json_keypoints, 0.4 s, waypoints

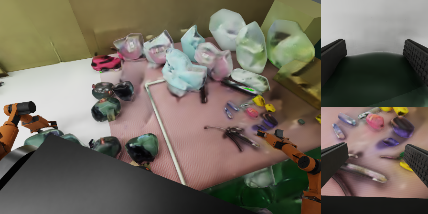R 625 -391 164, 75 1 -66, 1 -100 0, 73. L 260 836 45, 17 16 -97, 67 -74 -1, 73. Base. Head 20 53. Camera 56 21 910, 57 20 -80, 34 -94 0
{"right": {"points": [534.3, -392.1, 243.0, 624.1, -344.3, 164.3, 625.4, -436.9, 164.0]}, "left": {"points": [239.8, 816.0, 162.0, 291.2, 801.5, 45.0, 228.9, 870.1, 45.7]}, "base": [0.0, 0.0, 0.000], "head": [0.348, 0.919]}

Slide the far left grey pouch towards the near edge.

{"right": {"points": [534.6, -392.0, 243.1, 624.3, -344.2, 164.4, 625.7, -436.8, 164.2]}, "left": {"points": [163.3, 781.6, 159.1, 214.7, 767.1, 42.1, 152.4, 835.6, 42.8]}, "base": [0.0, 0.0, 0.001], "head": [0.346, 0.919]}
